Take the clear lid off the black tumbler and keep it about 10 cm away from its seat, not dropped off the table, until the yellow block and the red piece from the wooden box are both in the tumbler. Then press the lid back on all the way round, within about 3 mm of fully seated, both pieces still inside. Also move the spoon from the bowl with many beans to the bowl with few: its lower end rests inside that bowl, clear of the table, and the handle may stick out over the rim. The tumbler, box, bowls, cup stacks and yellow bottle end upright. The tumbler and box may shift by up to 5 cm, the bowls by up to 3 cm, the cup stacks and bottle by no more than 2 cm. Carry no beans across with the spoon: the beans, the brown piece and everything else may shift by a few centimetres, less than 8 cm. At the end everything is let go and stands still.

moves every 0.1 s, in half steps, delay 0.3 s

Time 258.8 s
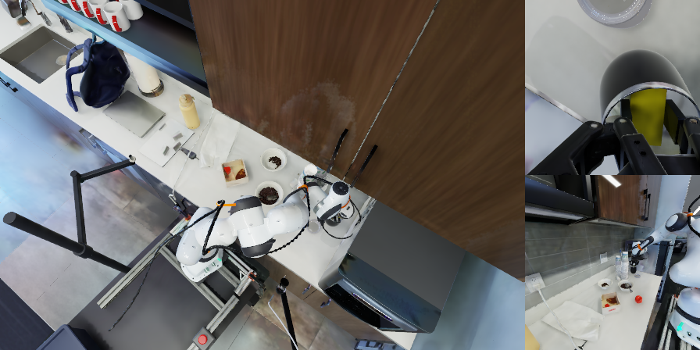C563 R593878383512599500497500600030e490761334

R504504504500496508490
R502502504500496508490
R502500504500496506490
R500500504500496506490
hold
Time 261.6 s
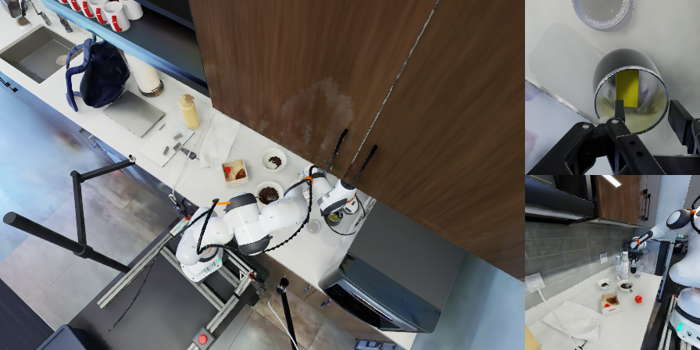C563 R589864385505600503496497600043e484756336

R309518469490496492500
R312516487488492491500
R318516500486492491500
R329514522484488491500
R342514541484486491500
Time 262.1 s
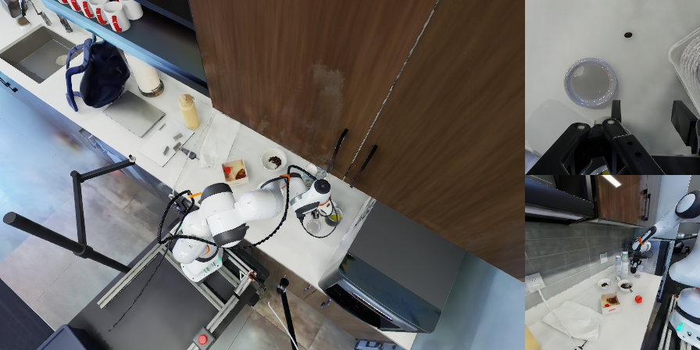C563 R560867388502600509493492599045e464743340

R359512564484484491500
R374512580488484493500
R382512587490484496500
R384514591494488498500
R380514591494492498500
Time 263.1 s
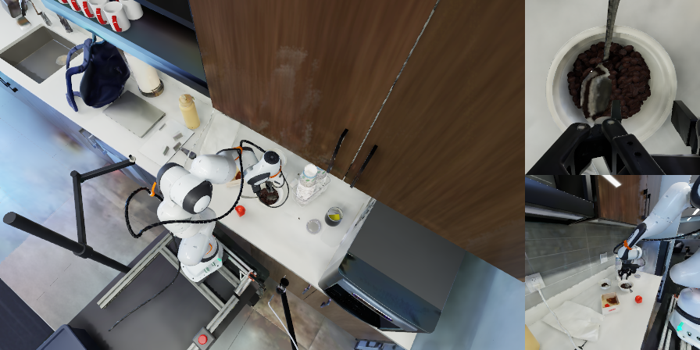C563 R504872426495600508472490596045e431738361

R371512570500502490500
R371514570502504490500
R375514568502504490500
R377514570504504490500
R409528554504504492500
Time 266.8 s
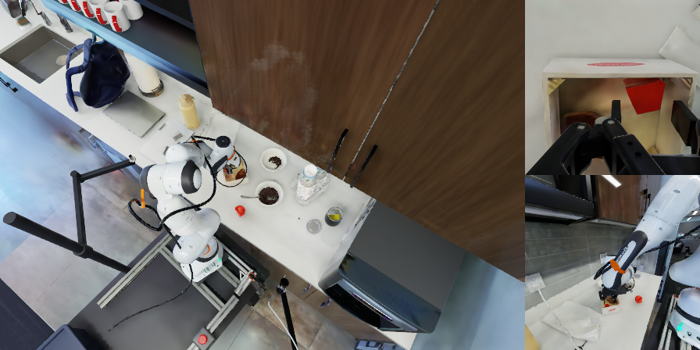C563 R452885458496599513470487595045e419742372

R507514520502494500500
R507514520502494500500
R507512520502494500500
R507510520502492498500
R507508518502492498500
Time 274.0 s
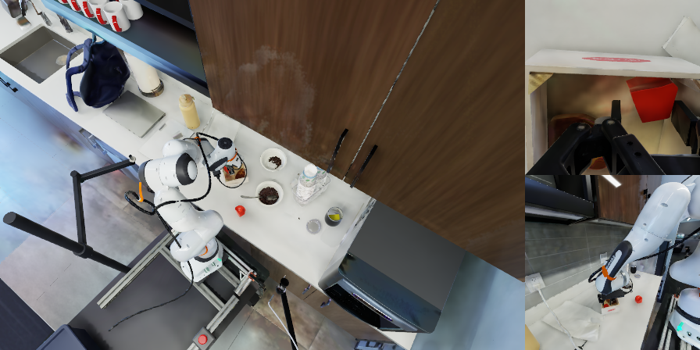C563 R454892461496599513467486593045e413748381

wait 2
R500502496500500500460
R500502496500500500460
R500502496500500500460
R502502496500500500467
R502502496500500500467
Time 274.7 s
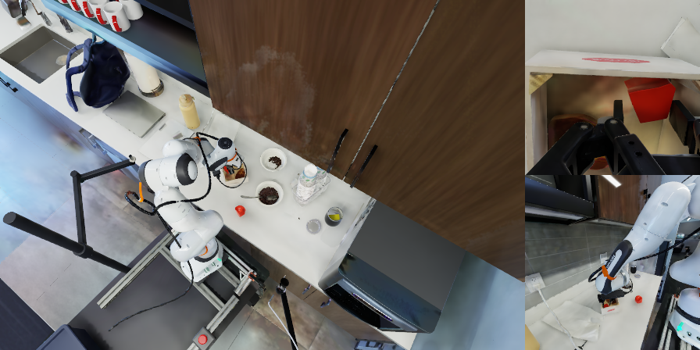C563 R453892461496599514467486593038e414748381

R502502496500500500467
R504480492
R506458490
R508434490
R504418492
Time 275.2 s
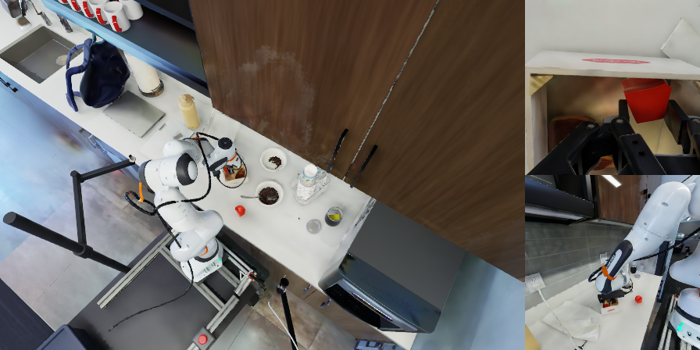C563 R453892461495599514468486593034e414747380

R496410494
R491424486498504506490
R489438479496506508490
R485446479496506510490e486486447
R522450451494510506490e432498455
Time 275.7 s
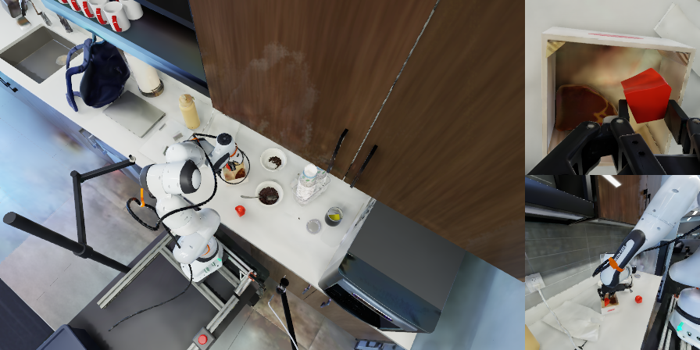C563 R457880461499599515465486592034e419742371

R565442431494512498490
R608442405494514490490
R631444388493516486490
R638450376493518486490
R634454370493518488490
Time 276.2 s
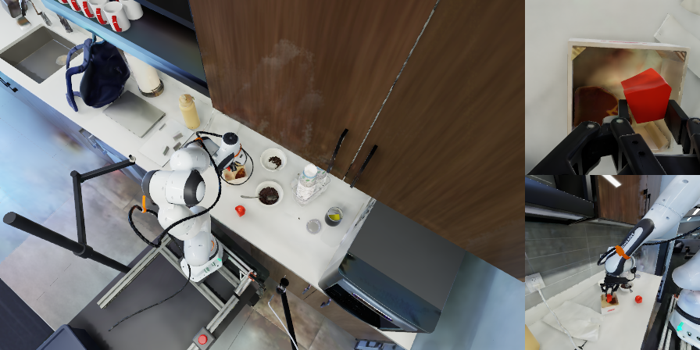C563 R460873455491599514470484594034e423738361

R630456370494518490490
R630458368494518492490
R630458368494518494490
R630460368492516494490
R630460368490516496490
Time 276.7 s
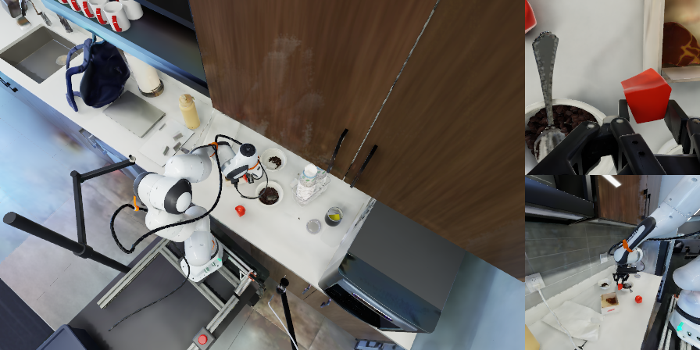C563 R485868433498599512480487597034e415739357

R630460368490516496490
R630460370490516496490
R632458376492516498490
R637460384492516500490
R643464390494516502490
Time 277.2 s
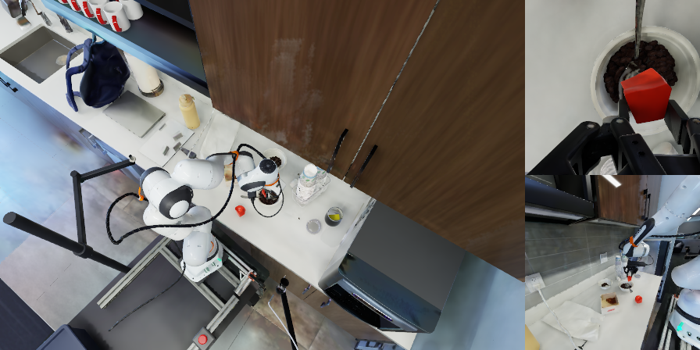C563 R507864412502599511491489599034e416738357

R652468407494516502490
R660472421496516504490
R663478443496516504490
R662482461498520504490
R661486479498522504490
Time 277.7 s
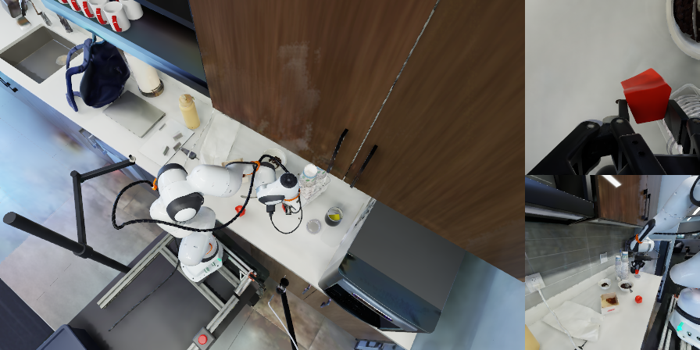C563 R535859388507600506502494600034e430737356

R663488491496522504490
R664488502496522504490
R668490506496522504490
R670492508494522504490
R670496508494522504490
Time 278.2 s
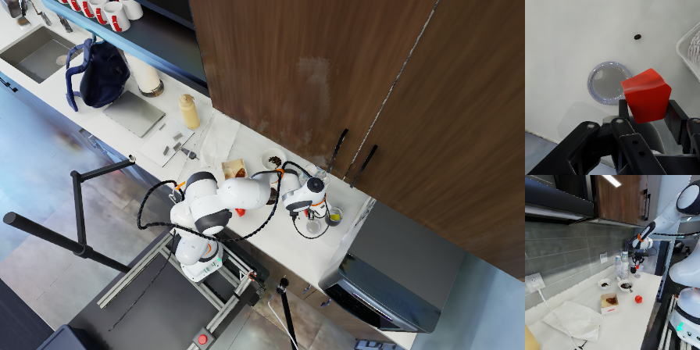C563 R559858382508600504508495600034e452739348

R644506505492520502490
R620514502492518502490
R580516496492516502490
R552512490490512502490
R533500485490510500490
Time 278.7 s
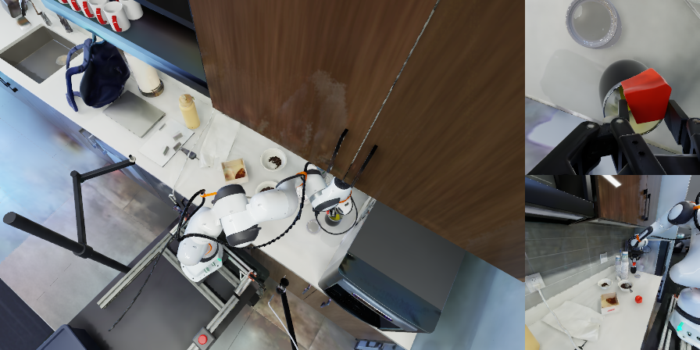C563 R588858385507600505517494598034e477750340

R521490483488508499490
R515484481488508499490
R513482479488508499490
R513482479488508499490
R511484478488508499490
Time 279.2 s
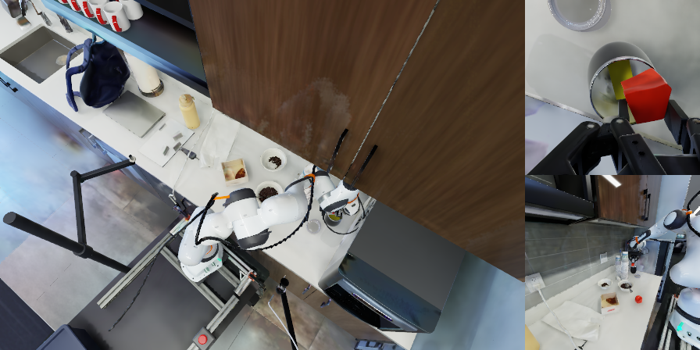C563 R594863386506600506520493598034e486757340

R511486484490508498490
R506492490494506498490
R502496494
R498498496
R498498496
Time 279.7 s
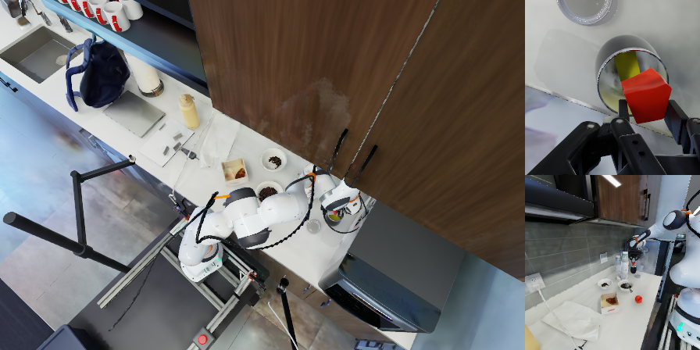C563 R596861384507600501523497597034e486757340

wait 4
R496504500
R496510500
R496516500
R496522500
R496528500
R498532502
R500534504
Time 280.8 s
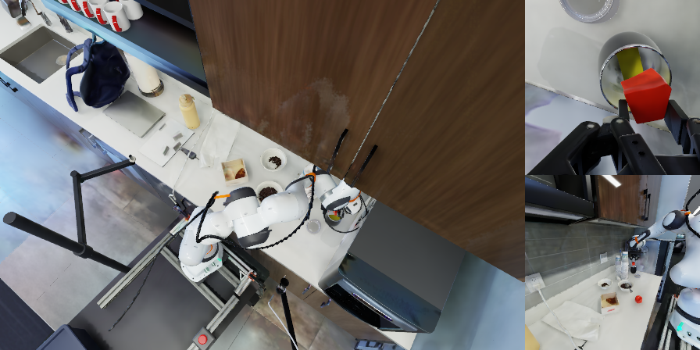C563 R596861384507600500524498597034e486757341

R500534506
R502534506
R502534506
R502532506
R502532506
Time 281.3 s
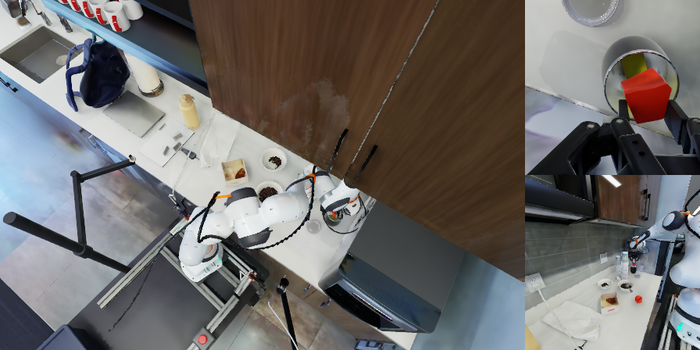C563 R595864383506600499524499597034e487758341

R500532508
R500532508
R500532508
R500530508
R500532506
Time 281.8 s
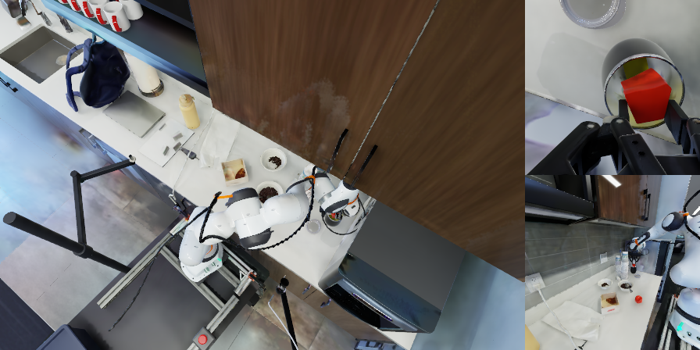C563 R595867383506600499524499597034e488759341

R500532506
R500534506
R500530508
R502530508
R502530508
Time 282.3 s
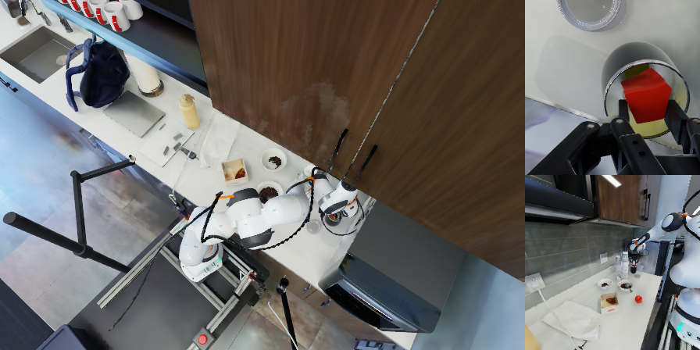C563 R595871383506600499524499597034e488759341

R502532506
R502528506
R502528506
R502528508
R502524508
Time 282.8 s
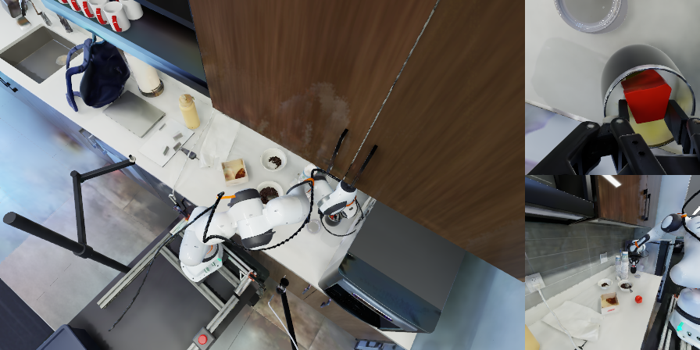C563 R594874383506600499524500597034e489760341

R502520508
R502516508
R502514506
R500512506
R500510504
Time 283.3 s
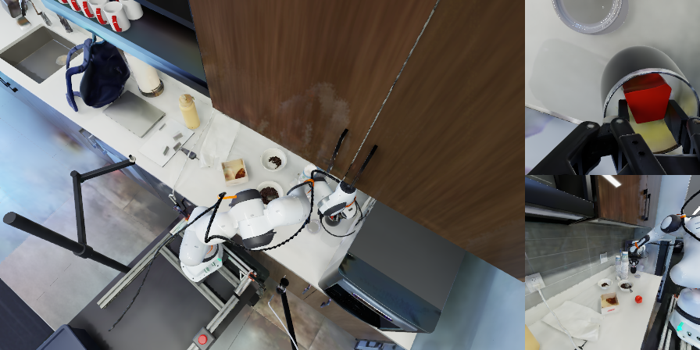C563 R595876383506600499524499597034e490761341

R500504502
R498504500
hold
hold
hold
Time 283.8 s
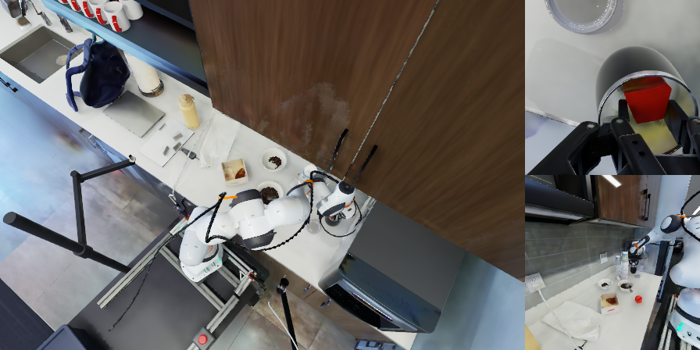C563 R595877384507600500524498597034e490761341

hold
hold
hold
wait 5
R502498500500500502514
R500498500500500502508
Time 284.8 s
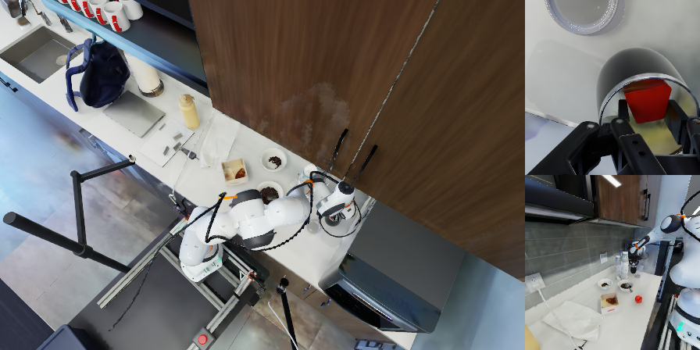C563 R594878384507600500524498597034e491761341

R502498500500500502508
hold
R500472502
R500450502
R498418502500498500500
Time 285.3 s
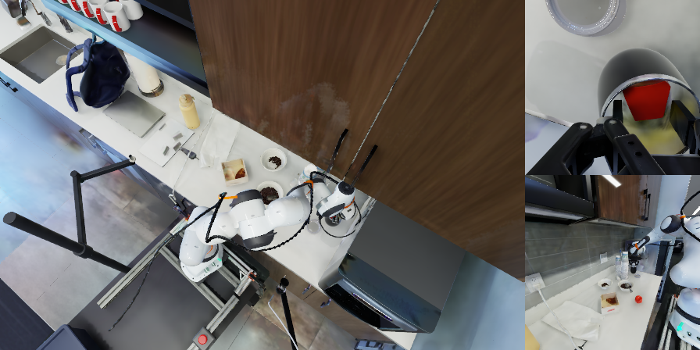C563 R594879383507600500524498597042e491761340

R492390502
R456400502500472502500
R422422498500446506500
R396464495500428508487
R380500488498418508487
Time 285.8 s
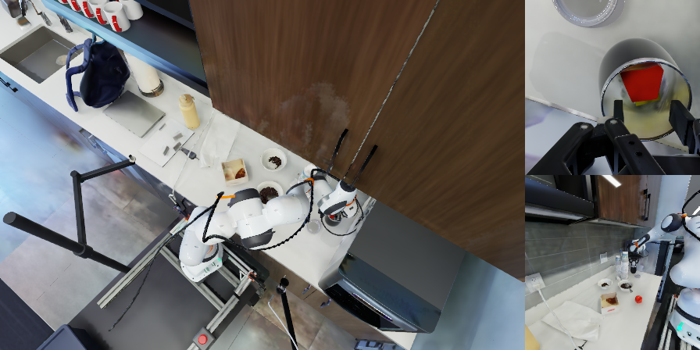C563 R596871383508600499523499597042e488759341

R383532485498416508490
R390550487500414506500
R400560487502412506500
R406564488502412504500
R414566488500414502500
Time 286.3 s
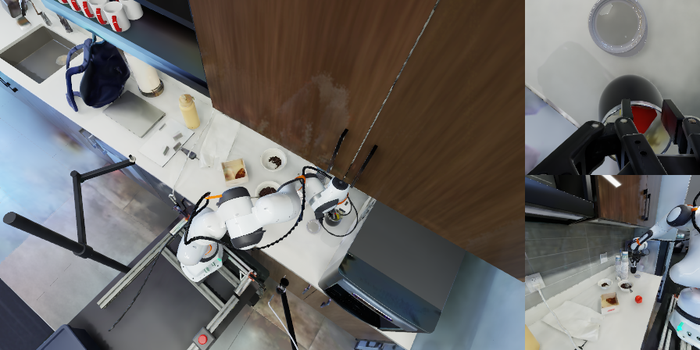C563 R581868383504600499480502598028e480752339

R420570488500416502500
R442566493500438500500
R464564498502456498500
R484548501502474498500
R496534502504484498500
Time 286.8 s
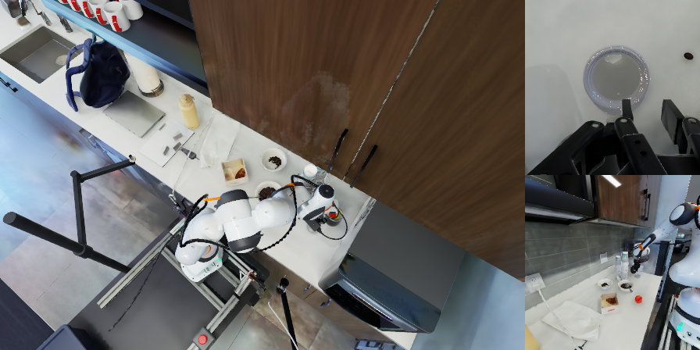C563 R565883381499600499435500576028e479752336

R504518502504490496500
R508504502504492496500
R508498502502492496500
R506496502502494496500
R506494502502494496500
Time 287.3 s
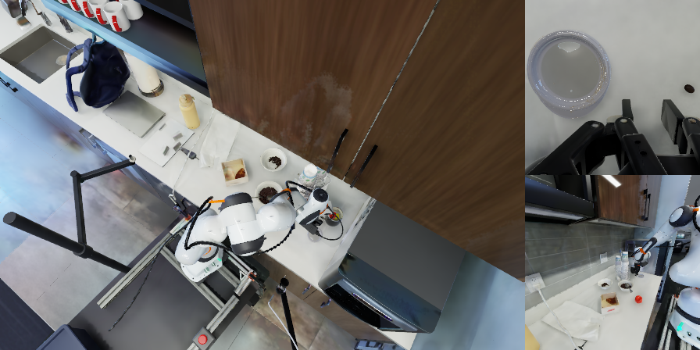C563 R561892380498600499426499568028e482754334

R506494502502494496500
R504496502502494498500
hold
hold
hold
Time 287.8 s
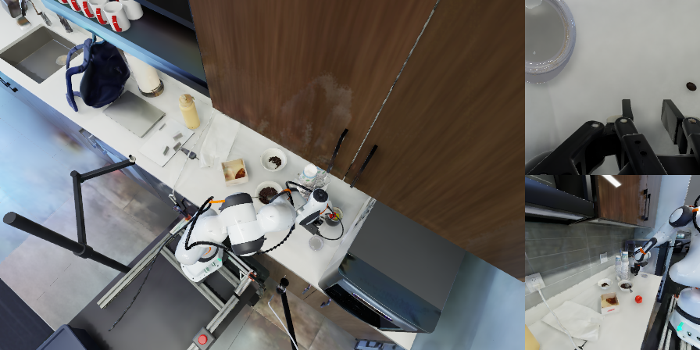C563 R562892381499600500425499567028e482754334

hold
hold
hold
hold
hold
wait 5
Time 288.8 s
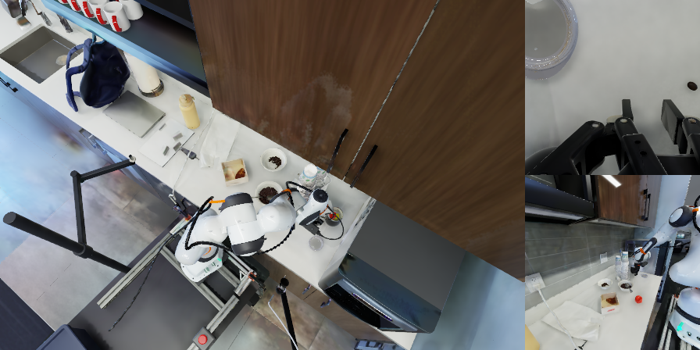C563 R562892381499600500424499565028e482754334

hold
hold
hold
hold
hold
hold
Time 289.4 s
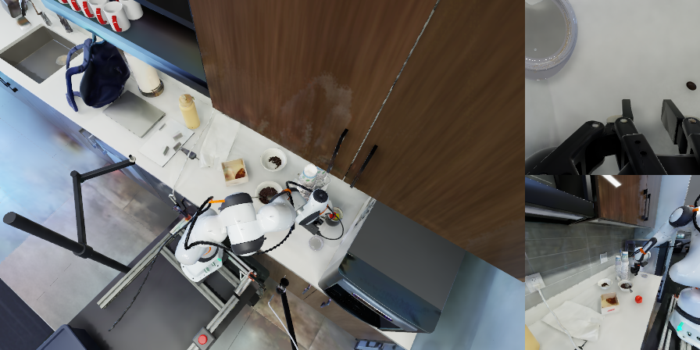C563 R562891381499600500424499565028e481754334

R503498474500506500500
R506498446500512500500
R508496416498518500500
R511494398498522498500
R509496400500522498500
R506498410500520498500
R503510442500512500500
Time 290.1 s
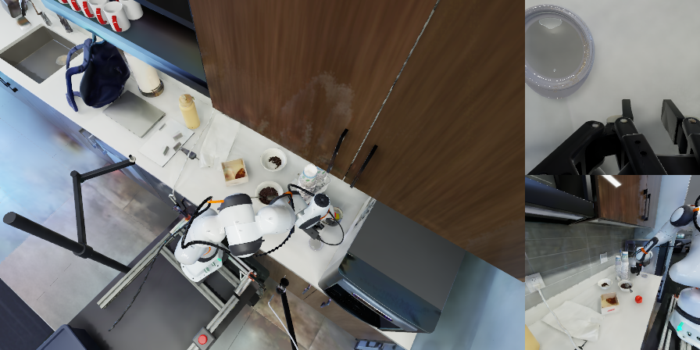C563 R563891373499600500428499570028e480753332

R499520470500508500500
R498528494
R500534504
R504534508
R506536510
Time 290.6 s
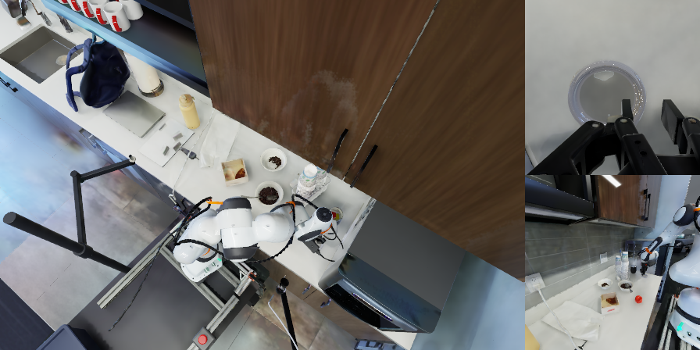C563 R564891358500600499436500577028e478752329

R508530510
R508526508
R510522506
R510520506
R510518506
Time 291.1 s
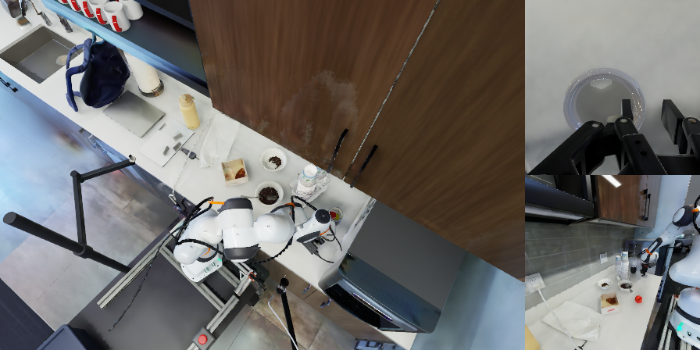C563 R563894358499600500436500577028e479753329

R510518506
R510516506
R510512506
R512506505
R510502502
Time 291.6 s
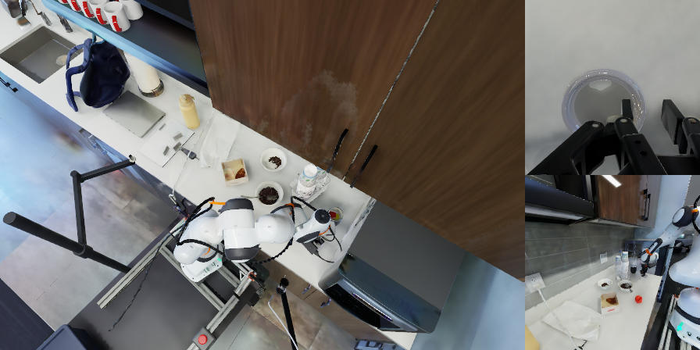C563 R563895358500600500436500576028e480753329

R506498500
hold
R498496498
R496498498
R496498498
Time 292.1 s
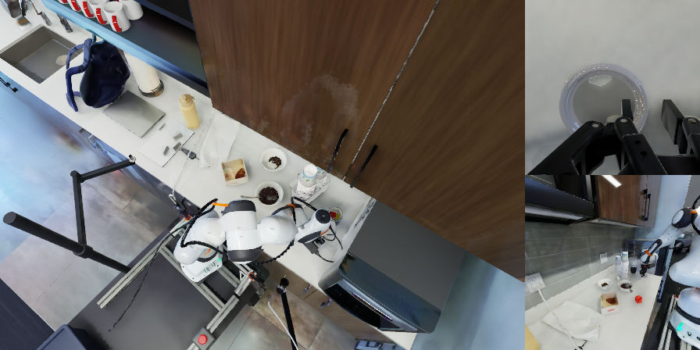C563 R565897359500600500436500577028e482755328

R496498498
R496498498
R496498498
R496498498
R496498498
R496498498
R498498498
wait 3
R498498500500500500472
R498498500500500500472
R498498500500500500475
R498498500500500500484
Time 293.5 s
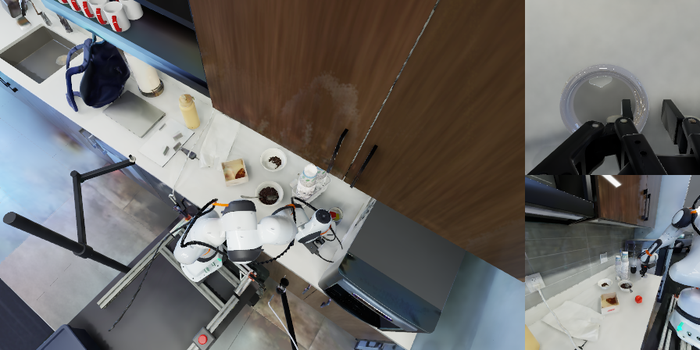C563 R564897359500600500436500577027e482755328

R498498500500500500491
R498498500500500500491
R500466500500500500491
R500434502500502500491
R507392516502522498491
R513362531506540498491
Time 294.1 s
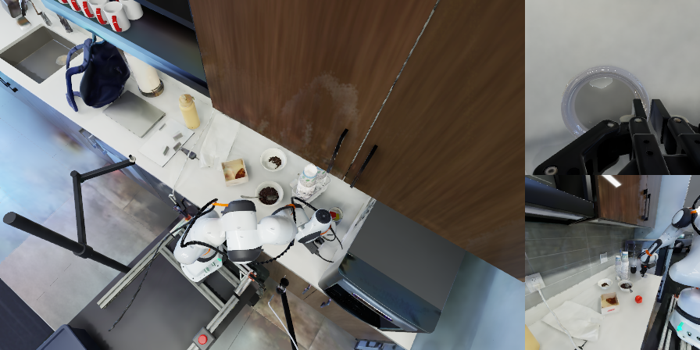C563 R564897359500600500436500577009e481754328

R518360543508558496491
R520372551508572496491
R525392555510578496491
R533408558512582497491
R547426562514584499491
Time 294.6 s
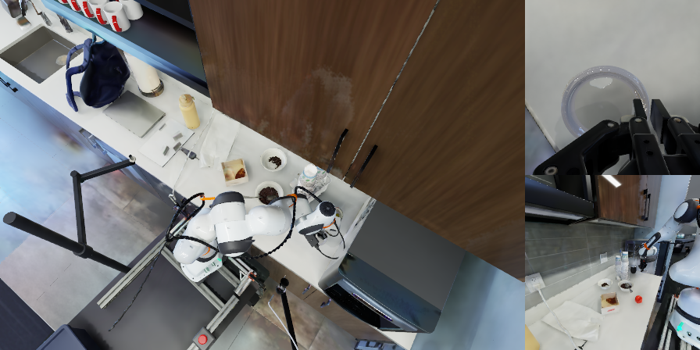C563 R567878363501600501453499589009e472748333

R557438563514584499491
R573454561516584501491
R585468562520584501491
R601486563522584503491
R613504565524584503491
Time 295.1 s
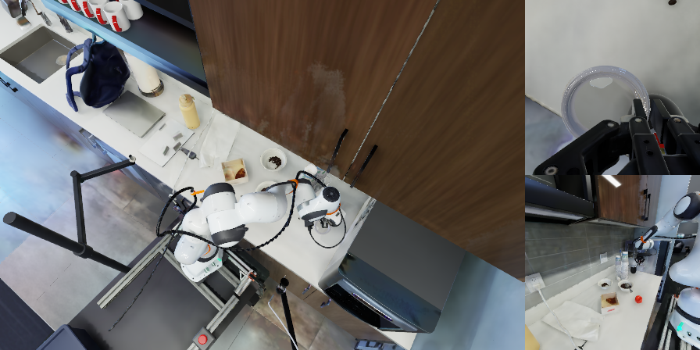C563 R574861373507600504503496600009e467744339

R619518564526582505491
R621526562524580505491
R602544547518562505491
R581558532514544505491
R555560517508526504491
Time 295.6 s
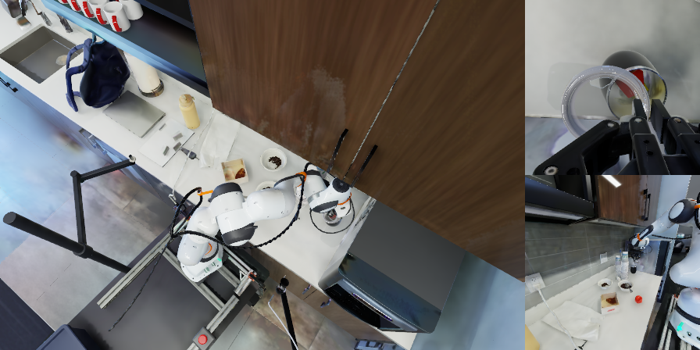C563 R589854385513599509552485584009e475748341

R540554506506516504491
R530540501504508502491
R526528501504506500491
R522522501
R520520501
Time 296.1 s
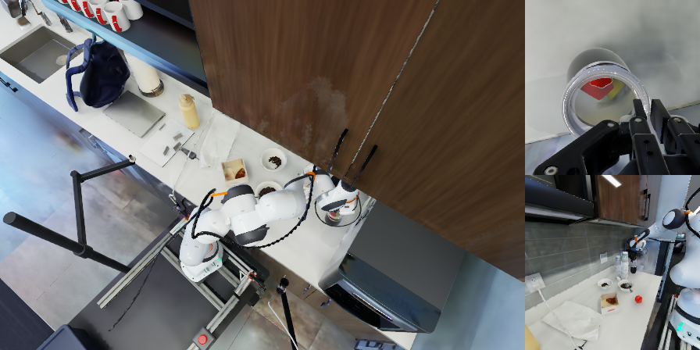C563 R598860390513598512570482570009e484755342

R518522501
R518522501
R518522501
R514516501
R510510500
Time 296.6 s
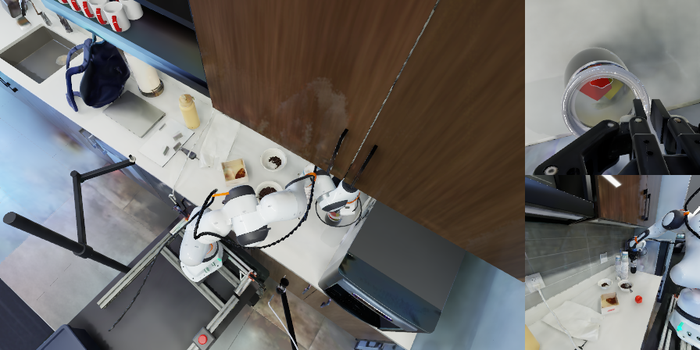C563 R599861390513598512571482568009e485756342

R504502500
R500496500
R498494500
R496494500
R496496498
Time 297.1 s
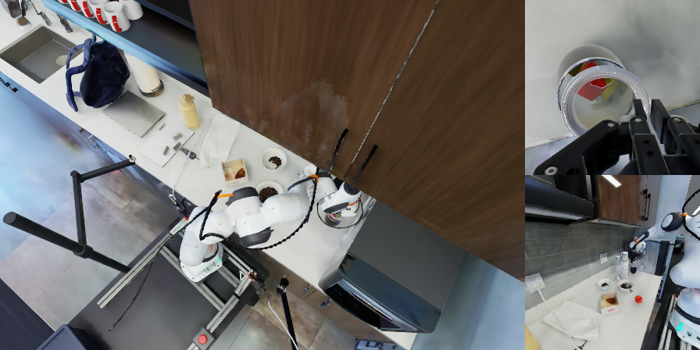C563 R602864390513598514572481567009e488759342

R494498498
R494498498
R494498498
R494498498
R494498498
R494498498
R494498498
R494498498
R494498498
R494498498
R494500498
R494502498
R496502498
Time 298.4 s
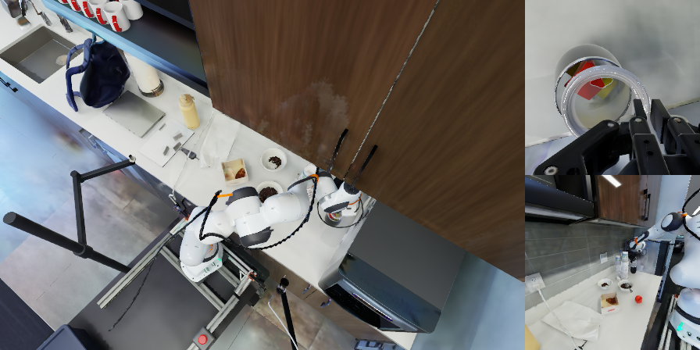C563 R602863390514598514571481567009e488758342

hold
hold
hold
hold
R500506500
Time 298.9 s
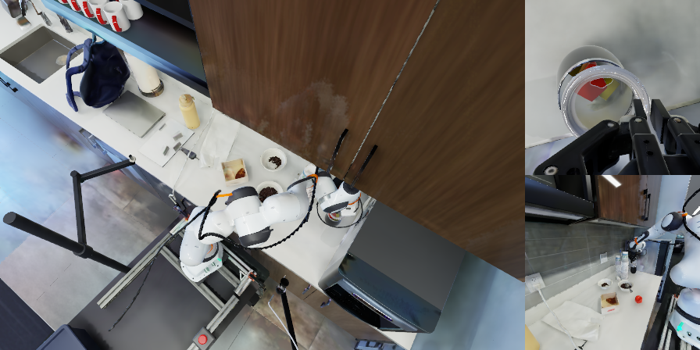C563 R601863390514598513571481567009e487758342

R502514500
R500520500
R502524500
R500520498
R500516496
R500514496500498498491
R500512496498498500491
R502518498492498506491
